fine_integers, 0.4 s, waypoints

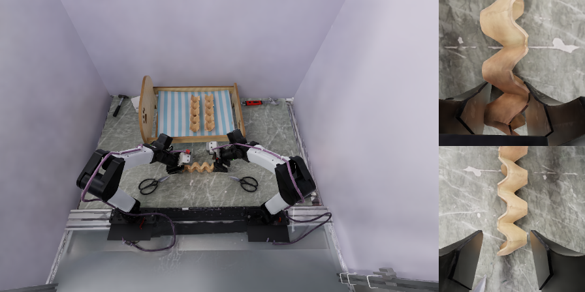R 234 -50 78, -4 79 -62, 100 7 3, 62. L 234 113 20, 4 -66 -75, -100 -1 -4, 43. Camera -193 -20 974, 51 -5 -86, 0 -100 6
23392,-4978,7778,-16054,-17496,-8154,6196,23365,11264,2000,18023,-18198,7292,4251

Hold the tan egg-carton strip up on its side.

24144,-3933,6915,-15916,-17686,-8176,6240,23376,11259,2005,18011,-18212,7301,3958
